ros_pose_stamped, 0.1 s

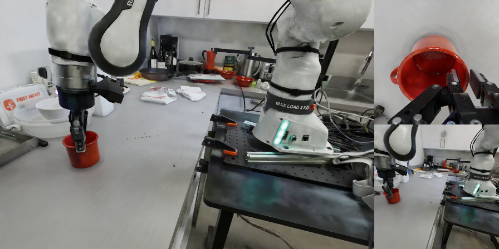R 531 230 82, 8 7 -99, -59 81 0, 22. Camera 179 567 373, 17 -87 -45, -97 -23 7
pose: {position: {x: 0.5314, y: 0.2299, z: 0.0815}, orientation: {x: -0.309, y: 0.949, z: 0.019, w: 0.050}}
gripper: {position: 0.0217}

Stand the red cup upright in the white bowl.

pose: {position: {x: 0.5348, y: 0.2328, z: 0.0764}, orientation: {x: -0.302, y: 0.952, z: 0.015, w: 0.047}}
gripper: {position: 0.0003}
